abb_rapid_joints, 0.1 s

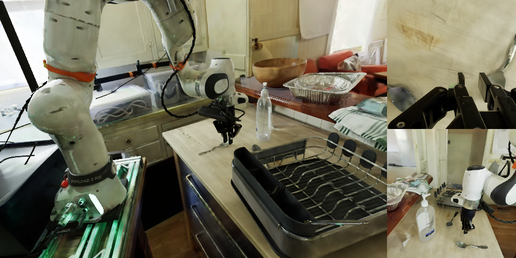R joints 11 23 14 -133 -16 157 -1, 471 233 57, 3 0 -100, -63 78 -2, 24. Camera 284 -546 509, 5 90 -43, 99 -11 -11
MoveAbsJ [10.9,23.1,13.6,-132.7,-16.0,156.6,-1.3], vmax, fine, tool0;
g_MoveTo 24.3;

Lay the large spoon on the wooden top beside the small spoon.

MoveAbsJ [3.9,25.2,17.0,-128.5,-16.0,152.4,-20.8], vmax, fine, tool0;
g_MoveTo 24.7;
